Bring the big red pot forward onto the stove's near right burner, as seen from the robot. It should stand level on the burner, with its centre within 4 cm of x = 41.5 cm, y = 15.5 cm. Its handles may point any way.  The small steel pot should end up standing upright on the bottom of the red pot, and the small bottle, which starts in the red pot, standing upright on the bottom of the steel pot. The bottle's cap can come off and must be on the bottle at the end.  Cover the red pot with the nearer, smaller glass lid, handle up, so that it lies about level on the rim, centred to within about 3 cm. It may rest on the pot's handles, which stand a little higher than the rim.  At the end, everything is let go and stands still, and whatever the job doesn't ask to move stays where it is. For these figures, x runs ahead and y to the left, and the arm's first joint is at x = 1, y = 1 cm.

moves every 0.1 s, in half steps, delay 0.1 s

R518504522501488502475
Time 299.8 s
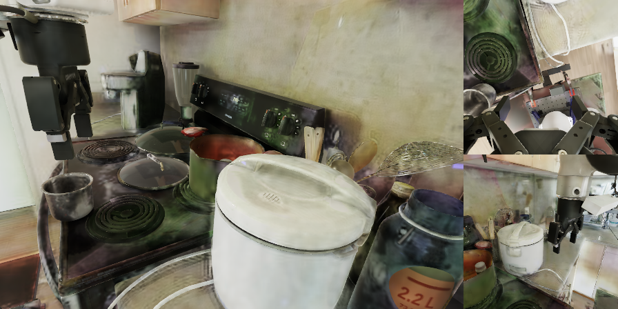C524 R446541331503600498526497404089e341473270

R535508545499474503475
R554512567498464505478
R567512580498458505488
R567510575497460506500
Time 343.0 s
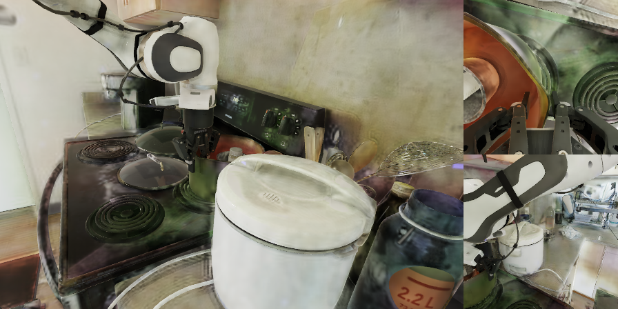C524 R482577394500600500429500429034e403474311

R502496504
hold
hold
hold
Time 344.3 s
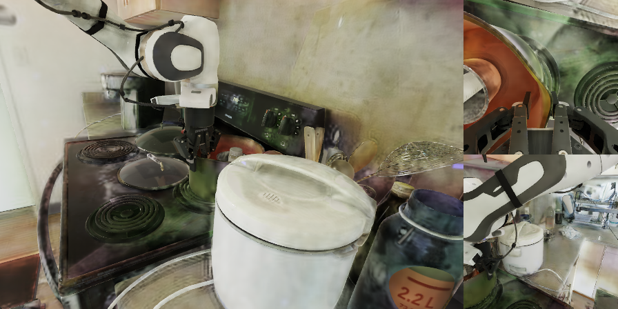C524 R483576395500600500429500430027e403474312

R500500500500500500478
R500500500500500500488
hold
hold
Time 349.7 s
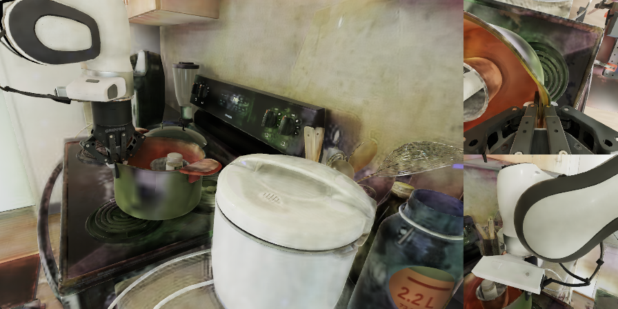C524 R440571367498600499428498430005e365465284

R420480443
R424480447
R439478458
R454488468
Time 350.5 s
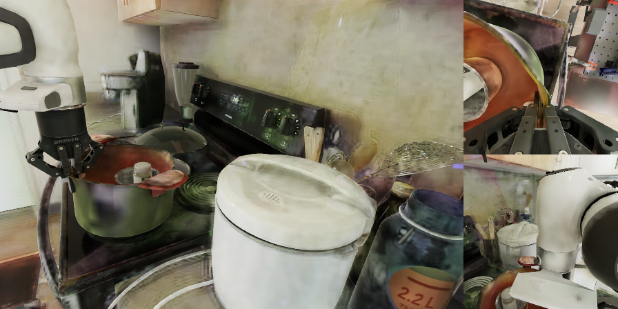C524 R424574355498600499429498430005e349470270

R487502500
R486506499
R484508500
R483512498
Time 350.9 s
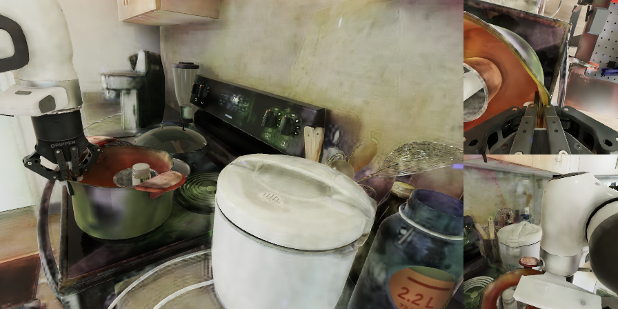C524 R423575355500600501429501430005e348471269

R483510498
R484508500
R486506499
R486506499
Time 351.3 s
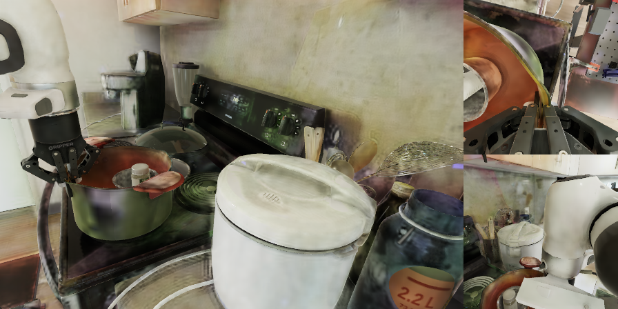C524 R423576354501600502429502430005e347471268

R487504500
R487504500
R487504500
R488502499
R490502498
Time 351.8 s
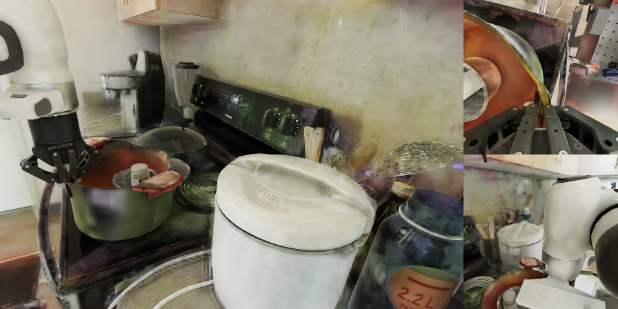C524 R423576355501600501429502430005e347471268

R492502498
R494502497
R495502496
R495502496
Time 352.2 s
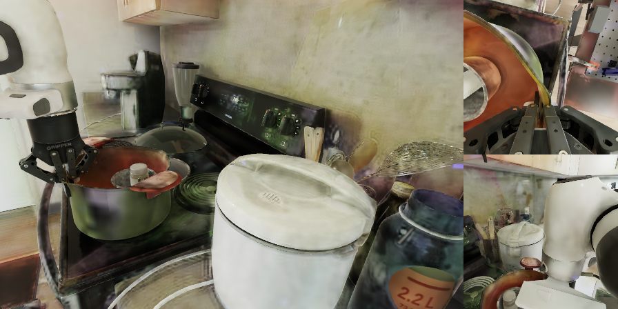C524 R422576355501600501429501430005e347471268

R498502496
hold
hold
hold
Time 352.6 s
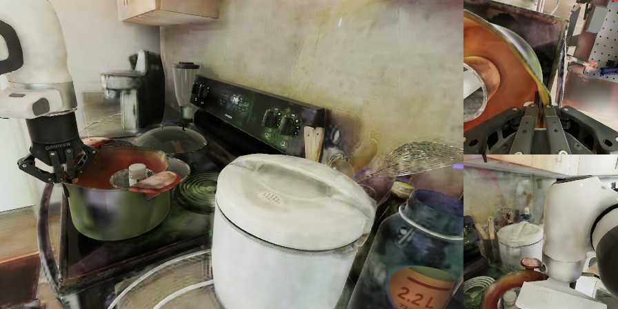C524 R421576354500600500429500430005e347471268

R502502499500502500540
R502502499500502500540
R503502501500502500540
R504506498500500500540
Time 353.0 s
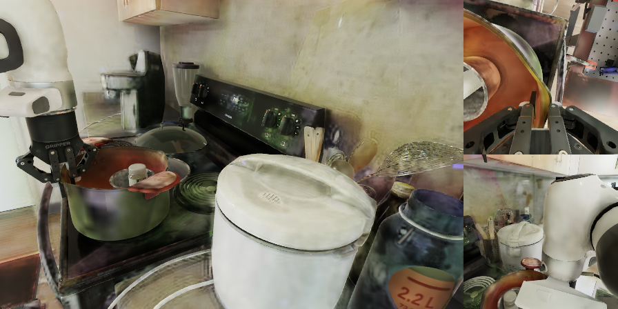C524 R421575355500600500428500430020e347471268

R503508496500500500540
R503508496500500500539
R503508496500500500530
R503508496500500500521
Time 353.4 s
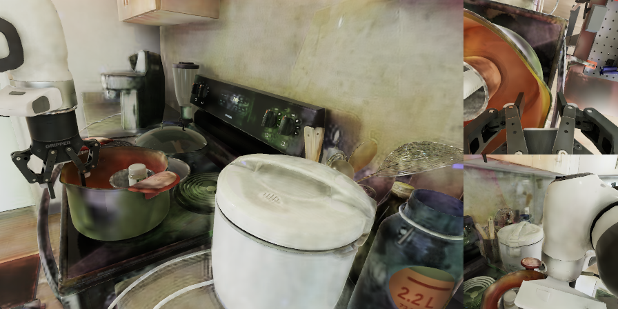C524 R421575355500600500428500430055e347471268

R503506496500500500512
R504504498
R504502500
R504502500
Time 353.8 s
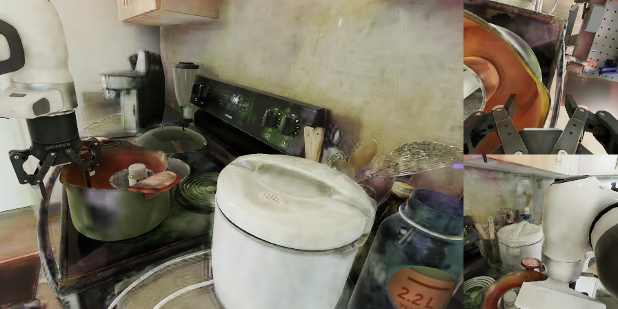C524 R421576354499600500428499431072e347471268

R504500500
hold
hold
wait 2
R500460500
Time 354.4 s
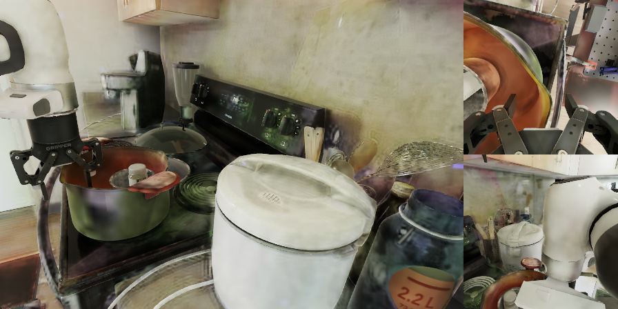C524 R421576354500600500428500431072e347471268

R500420500
R518400525
R533392546502498504500
R547424563
R555458573500498509500
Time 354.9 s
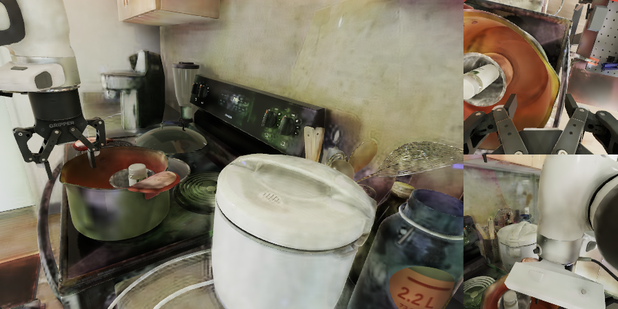C524 R424564359501600503428503431072e347471268

R559486577498496510500
R547498563497496511500
R549502571498496510500
R551500579500496509500
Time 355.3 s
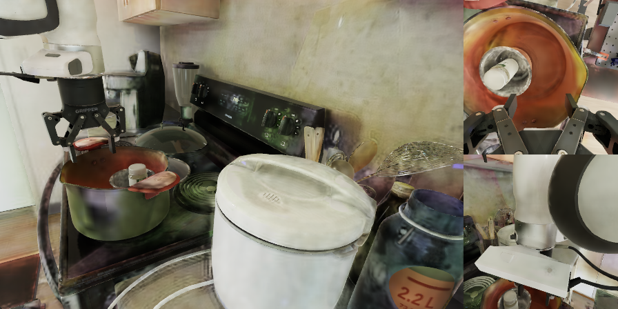C524 R431561368499600504428502431072e355467276

R556496588502496508500
R546496573501496506500
R540498579501496506500
R537500587501496506500
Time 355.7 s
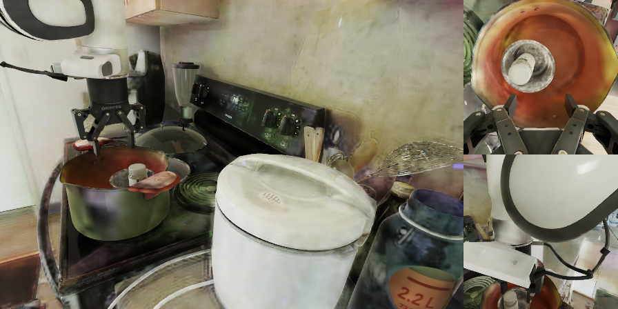C524 R438561378496600506428501431072e365465285

R537498598503496505500
R528498582501496506500
R520500589501498506500
R514500594501498506500
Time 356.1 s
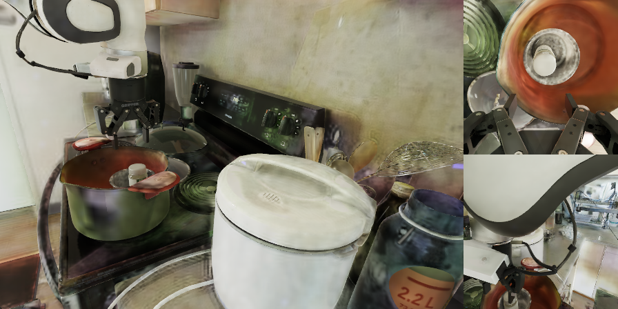C524 R442561389494599508429501430072e374464292

R511498605504500507500
R507498589501502506500
R502500592501502506500
R494500599501502506500
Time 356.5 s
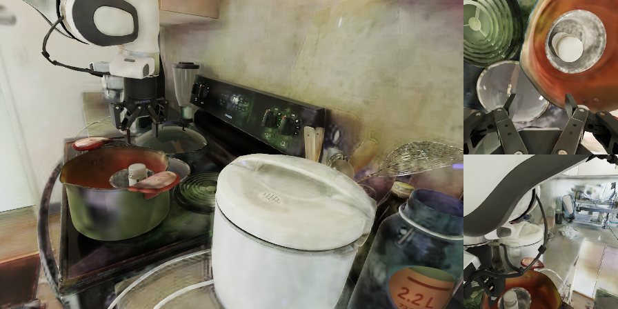C524 R445561400492599510430501429072e381466299

R488498609502502508500
R487498591501502506500
R485508592501502506500
R484516593501500506500
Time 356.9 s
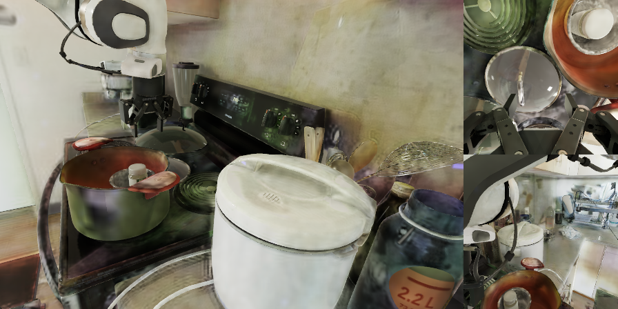C524 R444561412489599513430502429072e388468306

R482522602501500506500
R484520585
R487538577
R488556572499502503500
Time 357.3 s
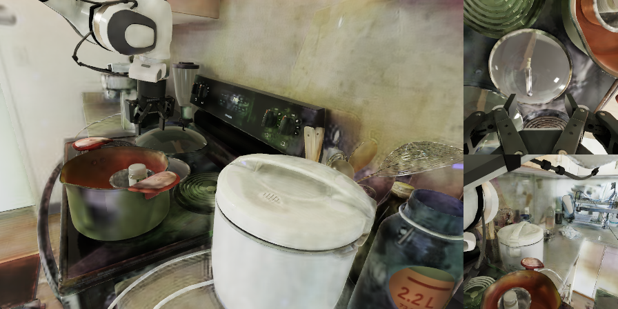C524 R442564423486598514431501428072e393471312

R489566569
R488558558
R490556544
R492550532
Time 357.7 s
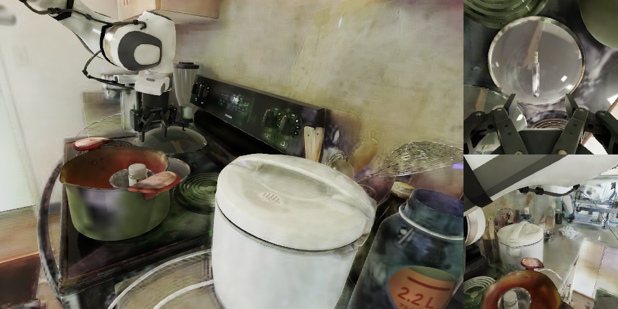C524 R441573431485598515431500428072e398474318

R493544524
R492540520
R491534516
R490528515
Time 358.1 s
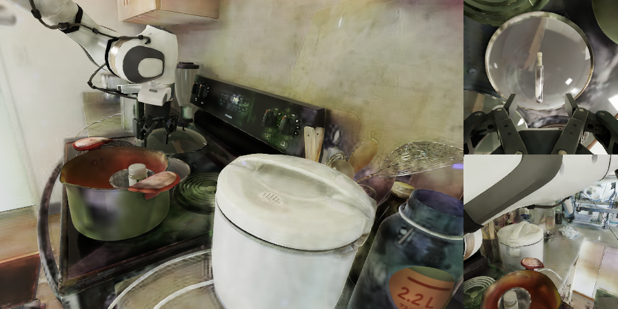C524 R442579433484598515430500428072e401477321

R489524513
R490522510
R490522510
R489524508
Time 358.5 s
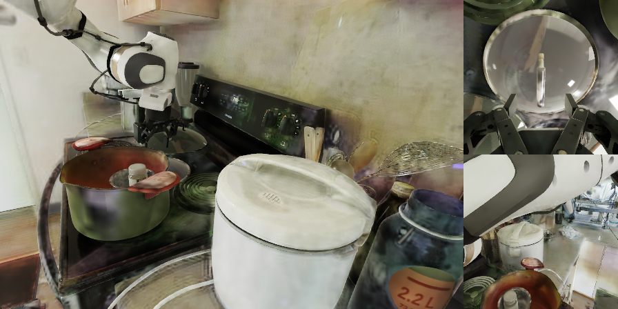C524 R442583434484598516431500428072e402478322

R489520508
R488514507
R489510506
R488506504
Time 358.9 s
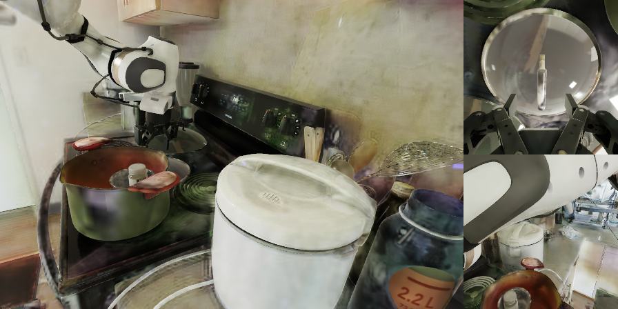C524 R442585434484597516431500428072e403478323

R488504504
R488504504
R490504503
R495504503
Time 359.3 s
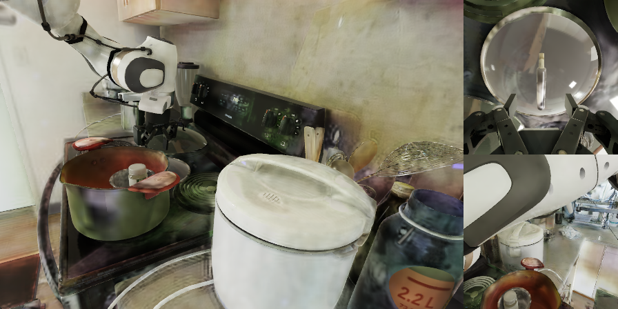C524 R441585435485598515430500428072e403479323

hold
R504502498
R504500498
hold
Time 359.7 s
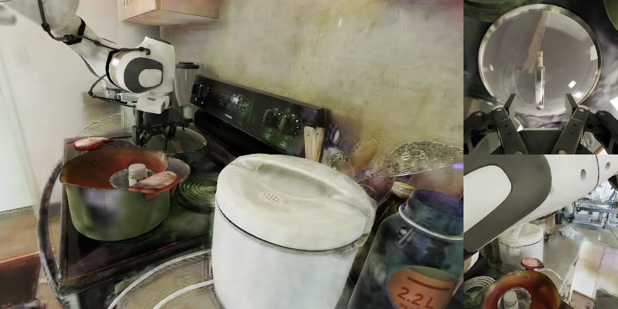C524 R440585435485598514430500429072e402479324

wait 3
R500510500
R500520500
R500528500
R500530500
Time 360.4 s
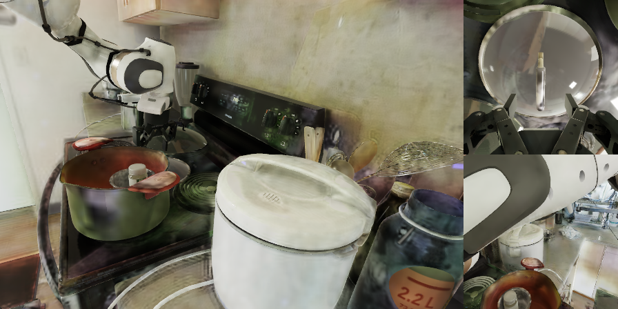C524 R440586435486598514430500429072e403479324

R500528500
R499526498
R499522498
R499522498
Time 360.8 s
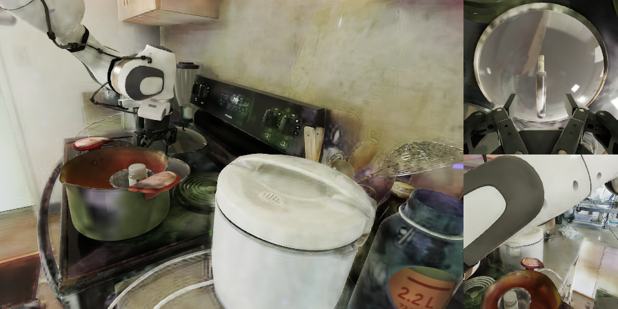C524 R440590435485598514430500429072e404480325

R501516497
R501510497
R501506497
R498502496
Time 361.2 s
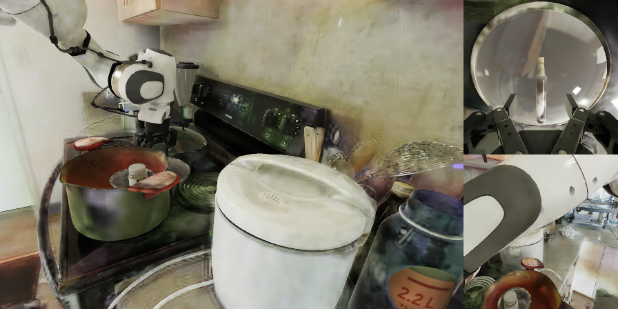C524 R440593435485598514430500429072e404481326

R498502496
hold
hold
hold
hold
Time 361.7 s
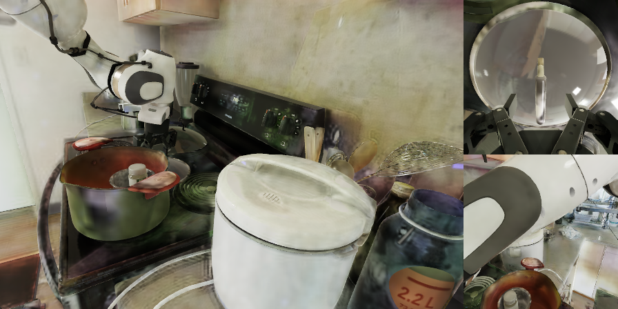C524 R440593435485598514430500429072e404481326

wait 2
R502498499501498502460
R502498499501498502460
R502498499501500502460
R500498500501500502460
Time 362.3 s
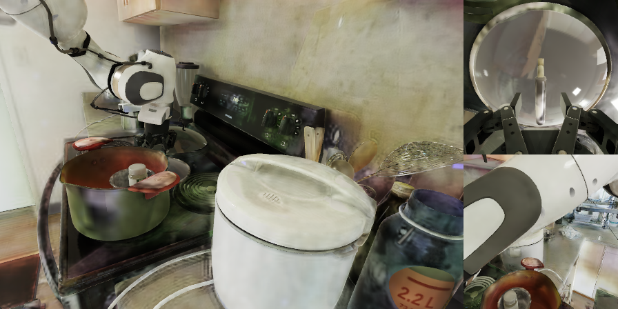C524 R440593435485598514430500429055e404481326

R500498500501500502460
R498498501501500502460
R498498501501500502469
R498498501501500502478
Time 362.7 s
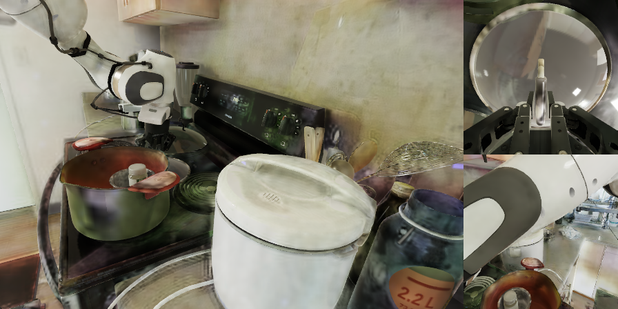C524 R440593435485598514430500429019e404481326

R497498499501500502485
R497498499501500502485
R497498499501500502485
R499498498
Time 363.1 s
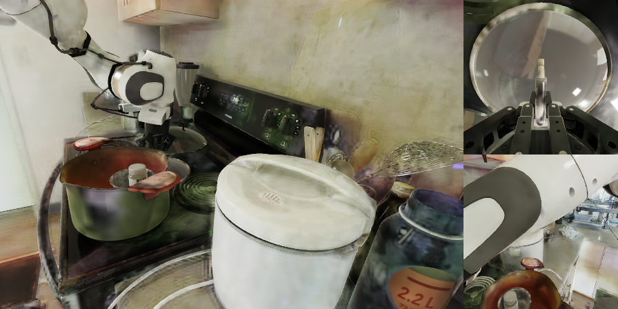C524 R440593435485598514430500428016e404481326

R499498498
hold
hold
R497460499
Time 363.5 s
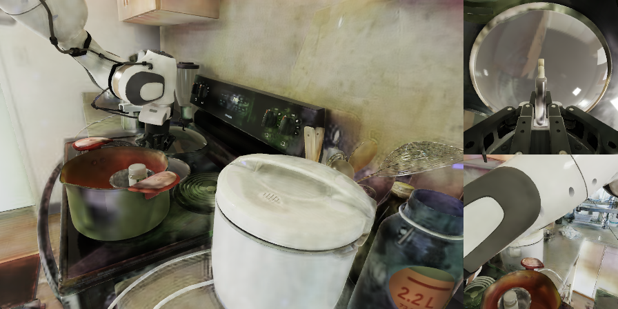C524 R441593435485598515430500428016e404480326

R497422499
R497376499
R498338501
R499318503
R499316503
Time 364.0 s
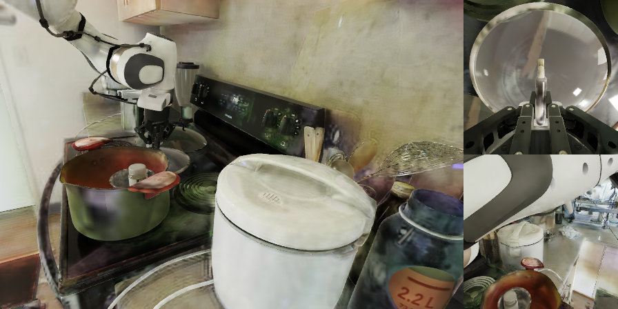C524 R440580435484598514430499428016e401478322

R499322498
R501328493
R502344465
R503358437
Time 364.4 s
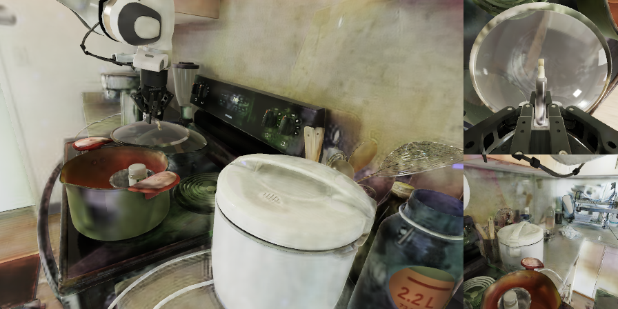C524 R440555433485598515431500427016e396473317

R503396417
R503428403
R502456397
R500476419
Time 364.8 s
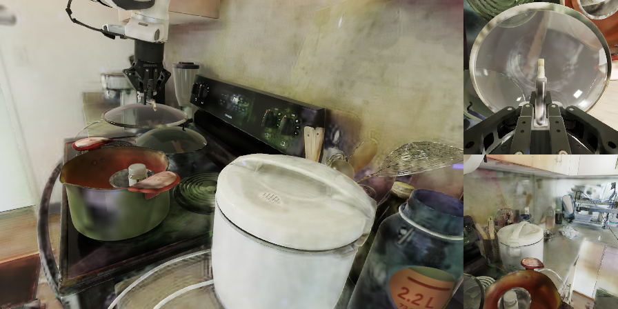C524 R440541423484598515431500428016e390469309

R499486417
R498488411
R499488401
R500484419
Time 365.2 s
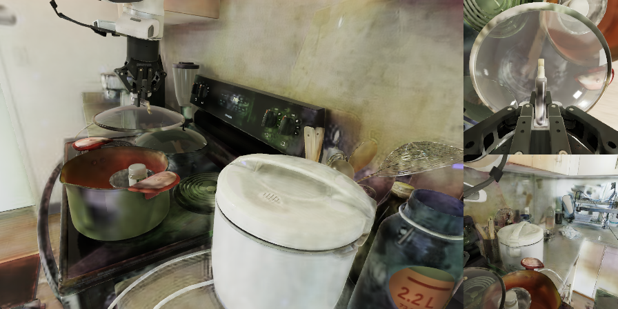C524 R440540412483598514431498428016e384466302

R500482416
R499480412
R497482402
R498482420
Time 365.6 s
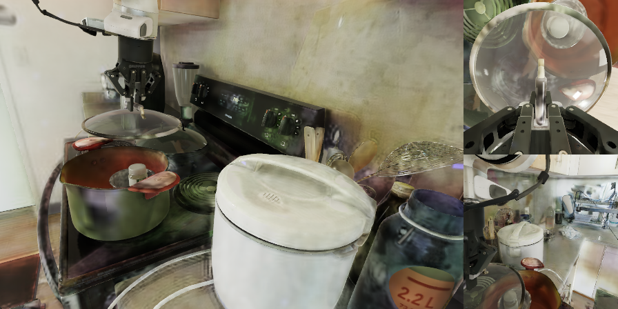C524 R440540400484598514431498428016e378465295

R499480417
R497480413
R498480411
R499480421
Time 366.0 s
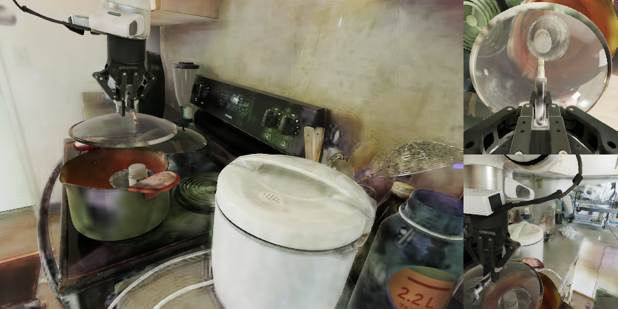C524 R440541388484598514431499428016e371464289

R500492436
R500502453
R501510463
R504510473
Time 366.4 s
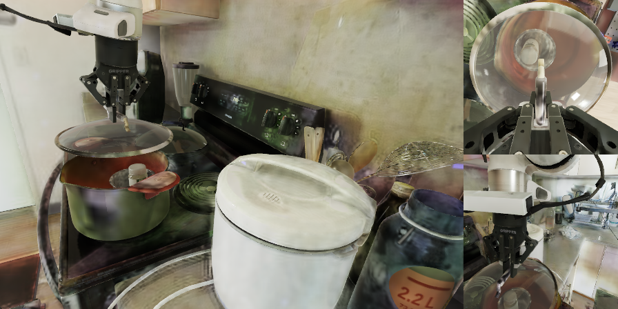C524 R439542378483598513431498428016e366465284

R508506482
R510500485504502495490
R512496489504502495490
R512494489504504495490
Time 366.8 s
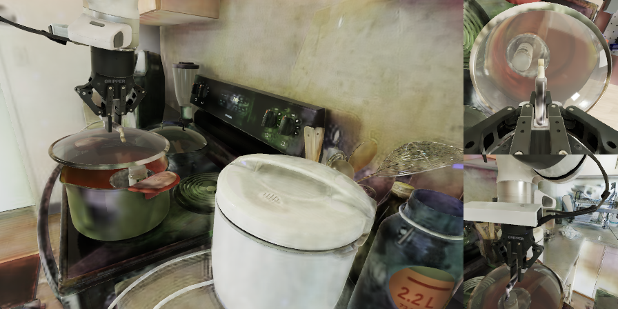C524 R438546375483598512431497428016e364465283

R512492489503504494490
R513490491503502494490
R513486495504502495490
R514482497504502495490
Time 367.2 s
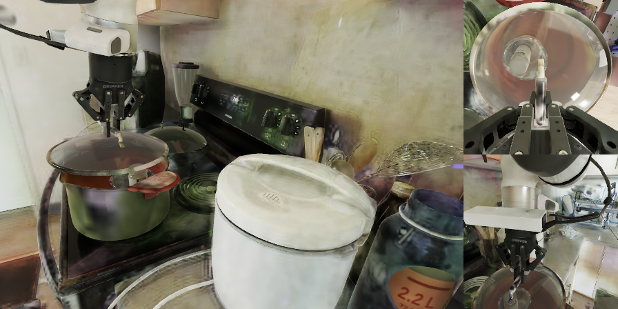C524 R438548373483598513431497428016e363465282

R516480500504502495490
R514478501504502495490
R515478503504502495490
R514478504504502495490
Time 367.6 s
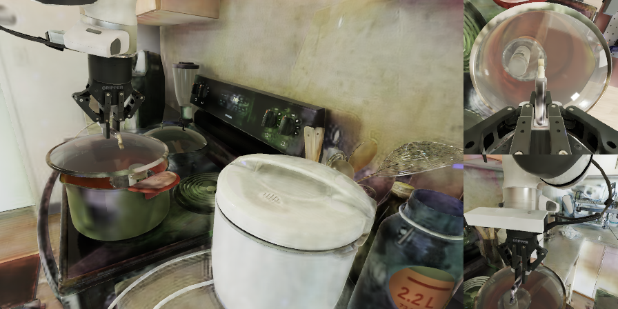C524 R438549373483598513431497428016e363465282

R513480502
R508484502
R505490504
R502496504
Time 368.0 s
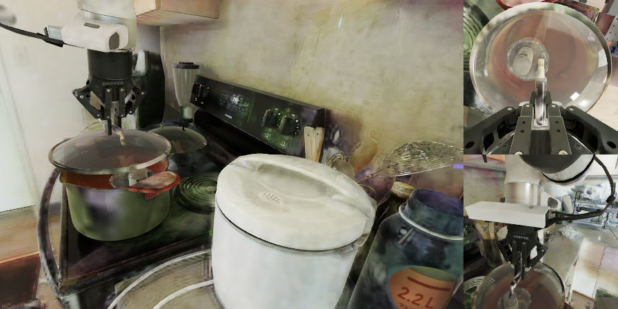C524 R439546373485598515430500429016e362465281

R502500504
hold
hold
hold
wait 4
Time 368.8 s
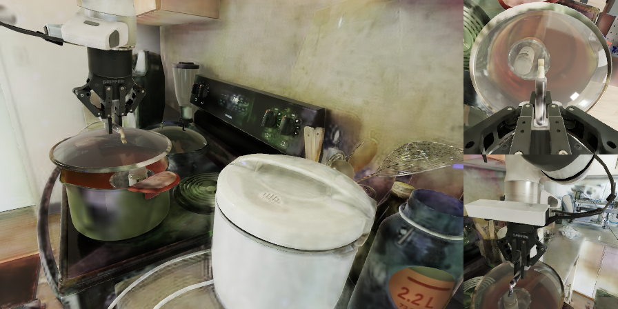C524 R439546373485598515430500429016e362465281

hold
hold
hold
hold
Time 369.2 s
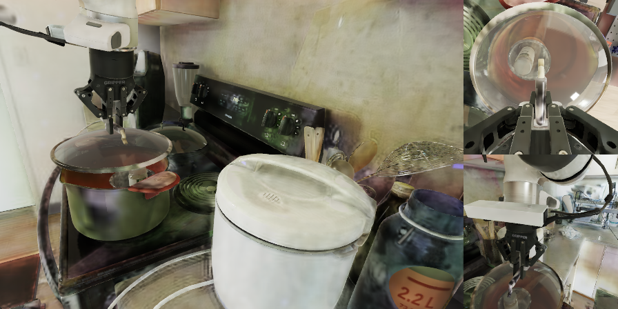C524 R440546373485598515430500429016e363465281

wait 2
R498510496
R500518496
R499524494
R499528494
R501530493
R503530494
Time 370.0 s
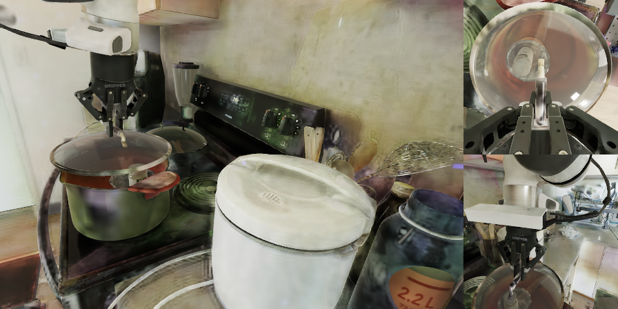C524 R439548373484598514430499428016e363465282

R503528494
R504524495
R504518495
R503514496
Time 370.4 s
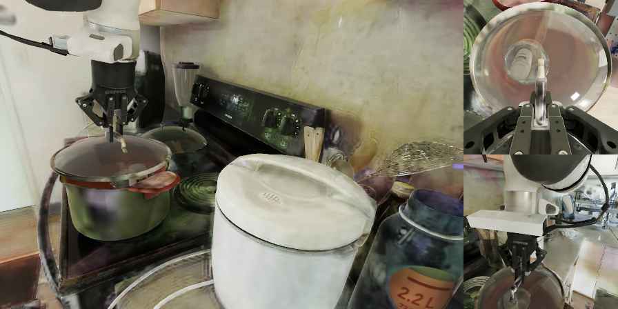C524 R439551372483598514430498428016e364465282

R503512496
R503510496
R503508496
R500504496
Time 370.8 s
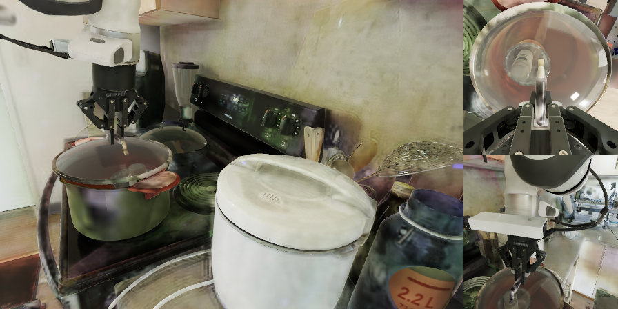C524 R440552372484598514430499428016e364465282

hold
R498500496
R497500495
R498500496
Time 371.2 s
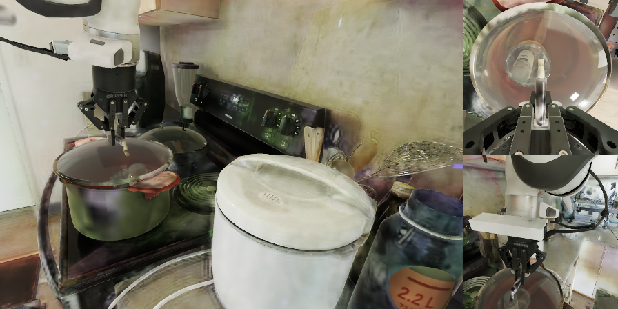C524 R440552372485598514430500428016e363465282

R498500496
hold
hold
hold
